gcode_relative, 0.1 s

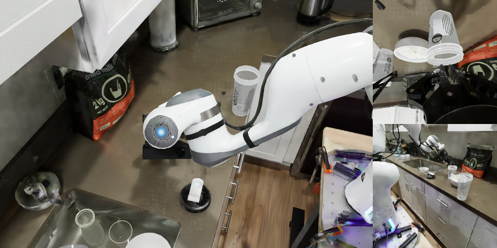R 690 70 158, 30 -71 -64, 93 36 3, 18. Camera 402 688 836, 23 -65 -72, -94 -33 0

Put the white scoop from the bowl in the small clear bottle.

G91 G1 X-7.3 Y-0.5 Z8.1 A0.0 B0.0 C0.0 S58.4
